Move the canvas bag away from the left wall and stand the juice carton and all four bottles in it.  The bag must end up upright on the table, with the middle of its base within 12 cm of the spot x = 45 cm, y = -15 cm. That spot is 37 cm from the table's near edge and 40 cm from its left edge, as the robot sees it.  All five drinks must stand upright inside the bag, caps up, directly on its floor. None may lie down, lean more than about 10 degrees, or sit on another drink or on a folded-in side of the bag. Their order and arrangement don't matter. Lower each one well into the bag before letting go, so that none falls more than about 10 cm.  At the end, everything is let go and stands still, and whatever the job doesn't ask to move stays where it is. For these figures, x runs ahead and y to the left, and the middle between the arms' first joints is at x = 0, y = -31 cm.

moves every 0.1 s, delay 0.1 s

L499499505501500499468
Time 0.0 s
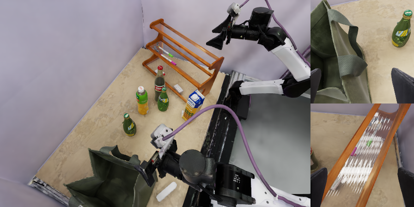C556 R561619431412517545544489589091 L484632291420529552557511581091

L498497509502500498468
L495497523502501495476
L492495534502501494500
L492490531502499496500
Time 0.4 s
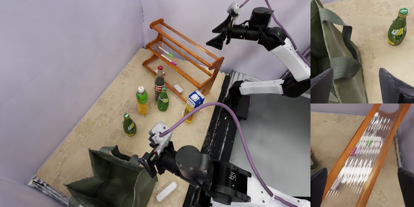C556 R561619431412517545544489589091 L484634295423533554560509580059

L489488530503497497500
L487489529503496497500
L486485535504497498500
L488484528504498500500
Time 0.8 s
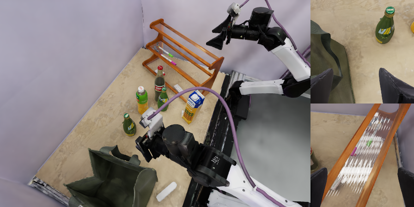C556 R561619431412517545544489589091 L481638307428542556563504578059

L486490527504498500500
L484492527504498501500
L481493535504499501500
L484490530504500502500
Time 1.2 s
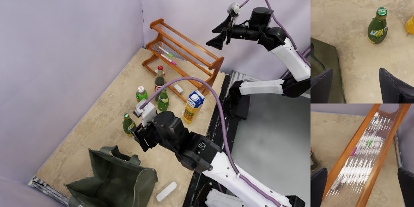C556 R561619431412517545544489589091 L479642316432548555564502577059

L483494528504500502500
L482495528504500503500
L479498534504502503500
L482495529504501503500
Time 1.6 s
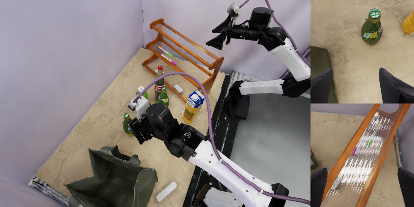C556 R561619431412517545544489589091 L476649324435553555565501576059

L482497529504502503500
L481496530504502504500
L478499536504503504500
L481497530504502504500
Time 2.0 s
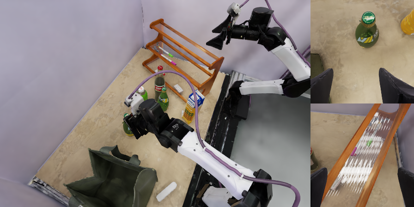C556 R561619431412517545544489589091 L472656331439557554567501574059

L482496528504502503500
L484491525505502504500
L483489526505502505500
L485491524505503504500
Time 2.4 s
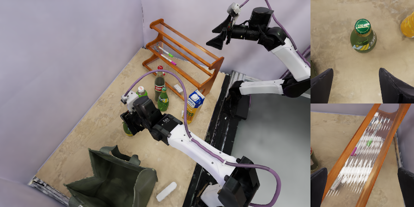C556 R561619431412517545544489589091 L468663337441561554568501573059

L487490522504503504500
L488486518505502504500
L489483517505502505500
L490483516505502505500
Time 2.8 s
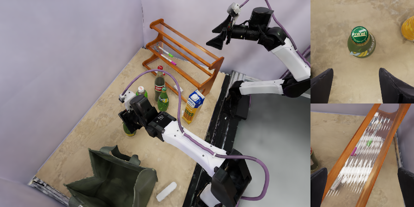C556 R561619431412517545544489589091 L466667341443562553569501573059

L491485517505503504500
L490486517505503504500
L490487516505503504500
L491485515505503504500
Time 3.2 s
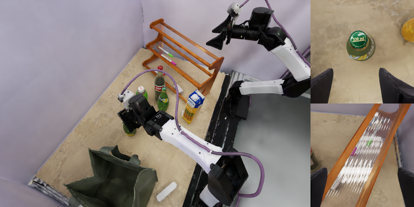C556 R561619431412517545544489589091 L465668342443563553569501572059

L492482514505503504500
L493479513505503505500
L494479512505503505500
L495480510505503505500
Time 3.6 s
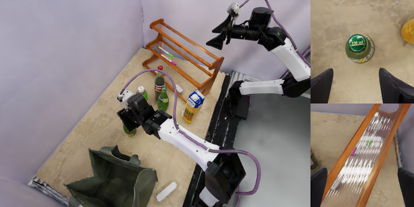C556 R561619431412517545544489589091 L464669343444563553569501572059

L495481510505503505500
L495482509504502504500
L496487507503502503500
L498493504
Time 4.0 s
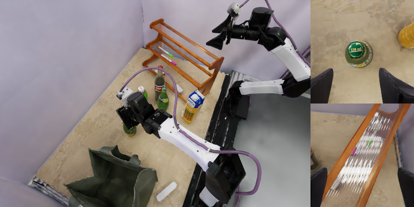C556 R561619431412517545544489589091 L463665345443560556570500571059

hold
L501504499
L501504499
L501504499
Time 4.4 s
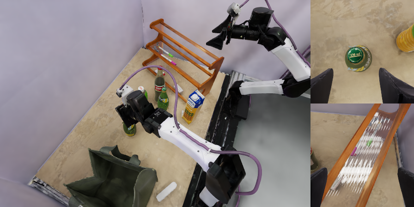C556 R561619431412517545544489589091 L462663346443558558571500570059

L501504499
L501503499
L501503499
L501503499
L501503499
L501503499
L501503499
L501502498
L501502498
L501503498
L501502499
L501502499
L501502499
L499505500
L496508501
L491516505500499500500
L486522508
L487518508
L487514509
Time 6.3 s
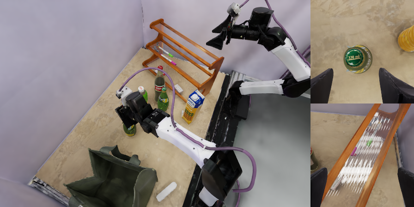C556 R561619431412517545544489589091 L461669347444560557571500570059

L488508509502499502500
L487506509503499503500
L488507508502499502500
L489505507502499502500
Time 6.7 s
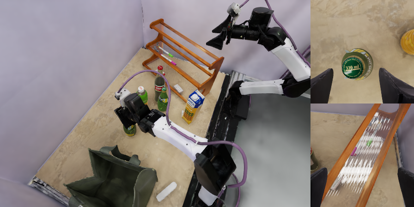C556 R561619431412517545544489589091 L459674350444561557571500570059

L491501505502499502500
L491500505502499503500
L491500505503499503500
L491502506503499503500
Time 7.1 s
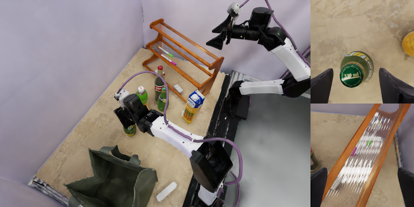C556 R561619431412517545544489589091 L458676351444561557571500570059

L491504505502499502500
L493503503
L494500502
L495497502
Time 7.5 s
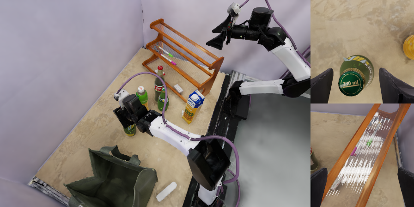C556 R561619431412517545544489589091 L457678352444560557571500570059

L495496502
L495496501
L495496501
L495496501
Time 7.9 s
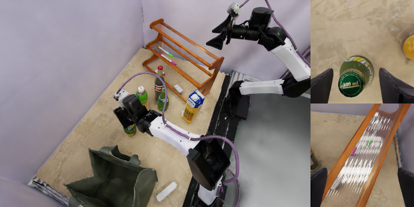C556 R561619431412517545544489589091 L457678352444560557571500570059

L496498500
L497499500
L498499500
hold
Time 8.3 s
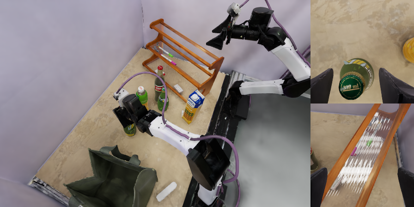C556 R561619431412517545544489589091 L456677353443559558571500570059

hold
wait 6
L499499499500500500460
L500499499500500500460
L500499500500500500460
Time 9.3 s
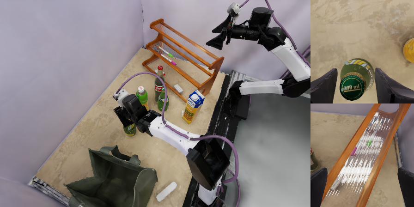C556 R561619431412517545544489589091 L456678352443559557571500571038

L501499501500500500473
L501499501500500500472
L501499501500500500472
L497488505503500503490
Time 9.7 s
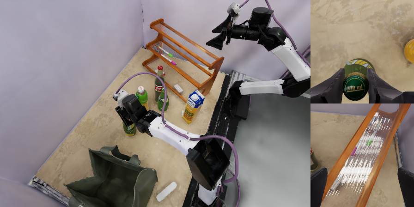C556 R561619431412517545544489589091 L455678352442559557570500571029

L492477510506501506490
L493467509506501506490
L494457508505501505490
L495445507504500504490
L495432506505500505490
L497429508507501507490
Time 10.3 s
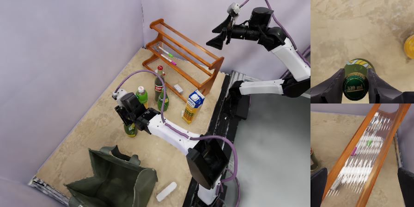C556 R561619431412517545544489589091 L456676352445563555570500571029

L500432508507501508490
L511446509507504507490
L522455509506506505490
L534459512506508506490
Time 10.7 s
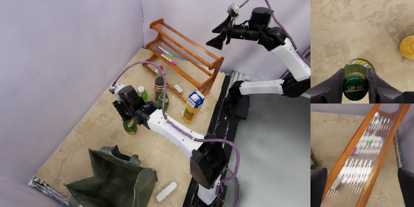C556 R561619431412517545544489589091 L456668352446565554571500571029

L544456516507511507490
L539452515509510508490
L540451513510510509490
L539453513511510509490
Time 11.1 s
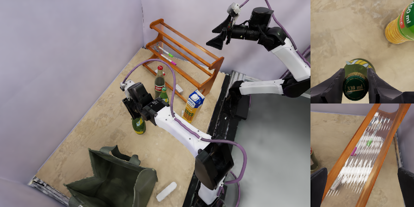C556 R561619431412517545544489589091 L468668355453568556577500564029

L537457511510510508490
L540458513510511508490
L544458516511512508490
L541460515511511508490
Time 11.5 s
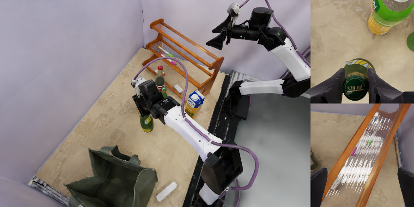C556 R561619431412517545544489589091 L480666357458568560582500558029

L543460515511512507490
L539460515511511507490
L536461513511510507490
L526463509511507506490
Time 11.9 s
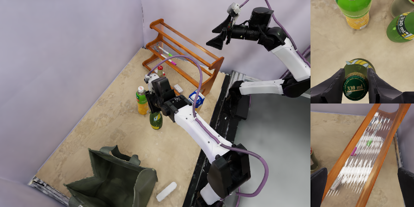C556 R561619431412517545544489589091 L492665361465568565588500548029

L522464507511506506490
L518464507511505506490
L518464507511505506490
L517464507512505506490
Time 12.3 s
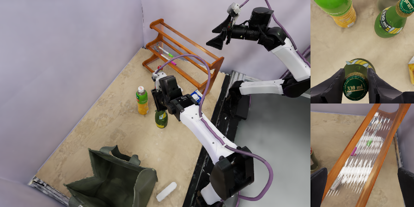C556 R561619431412517545544489589091 L499664362468568566590500543029

L516464507512504506490
L511465505512503506490
L509464506512503506490
L509464507512503505490
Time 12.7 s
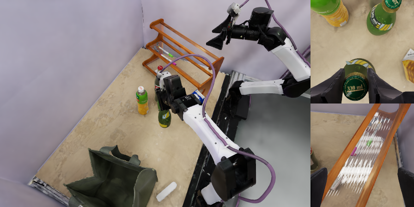C556 R561619431412517545544489589091 L503664363471568567592500540029

L511463507512503505490
L512464507512503505490
L509464506512502505490
L506463505512502505490
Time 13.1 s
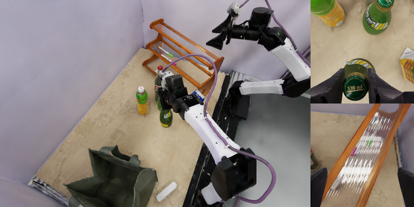C556 R561619431412517545544489589091 L505664364472568568593500538029

L503463504512501506490
L502463504512501506490
L502463504513501505490
L502463504513501505490
L502465504512501505490
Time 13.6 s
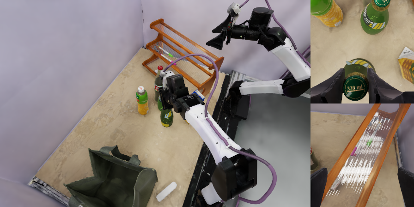C556 R561619431412517545544489589091 L506663363473567569593500537029

L501472506510501505490
L500482508507500503490
L498494508504500502490
L496500505
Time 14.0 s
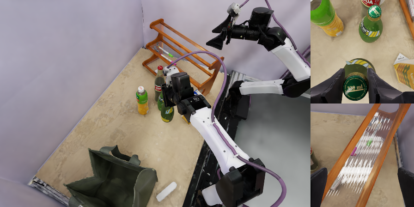C556 R561619431412517545544489589091 L508655364471560575593500536029

L496502503
L497503502
L498504501
L498505501
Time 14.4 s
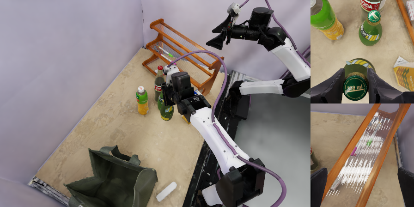C556 R561619431412517545544489589091 L507654365471558576593500536029

L499505501
L499505501
L500510501
L500516501
L500527500
L500534500
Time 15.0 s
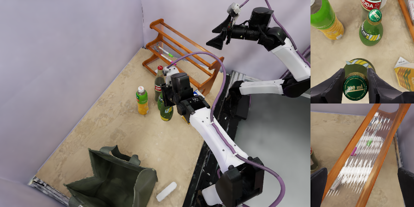C556 R561619431412517545544489589091 L507657365470559575593500536029

L500536500
L500530501
L499519503
L498512505503500501490
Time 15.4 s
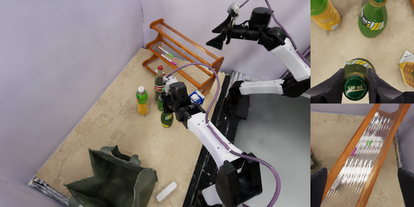C556 R561619431412517545544489589091 L508670363471562573593500536029

L498509506503500501490
L498509505503500501490
L499509503
L500510500
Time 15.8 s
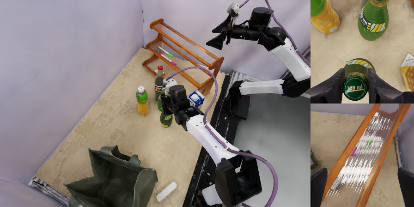C556 R561619431412517545544489589091 L507673365471559575593500536029

L500509500
L500508501
L500509501
L500510501
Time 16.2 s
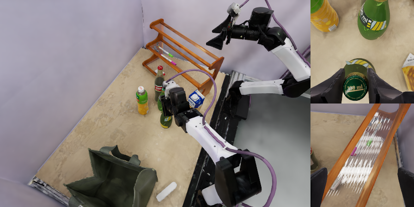C556 R561619431412517545544489589091 L507676364471559575593500536029

L500509500
L500506500
L500503500
L500503499
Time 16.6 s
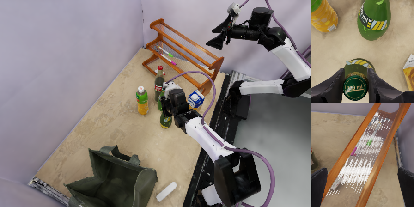C556 R561619431412517545544489589091 L507678365470559576593500536029

L500503499
L500503499
L500503499
L500503499
L501503499
L501503499
L501503499
L500503499
L501503499
L501503499
L501503499
L500503499
L501503499
L501503499
L501503499
L501503498
L501503498
L500503498
L501503498
L501503498
L501503498
L501503498
L501503498499500500530
L501503498499500500530
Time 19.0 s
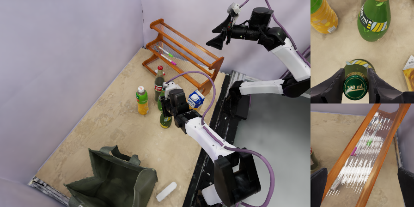C556 R561619431412517545544489589091 L507677365470558576593500536029

L501503498498500499529
L501506496497500499500
L502507495496500499500
L502507495496500499500
